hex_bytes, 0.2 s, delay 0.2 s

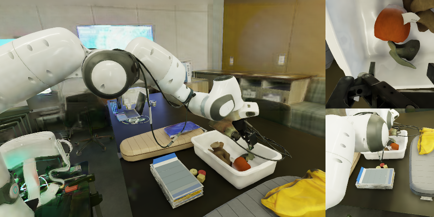R 347 396 653, 37 92 15, -34 -2 94, 79. Camera 546, -2 29 96, 100 7 0

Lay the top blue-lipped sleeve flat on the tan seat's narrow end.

9358B47AF7FD85A7F5797
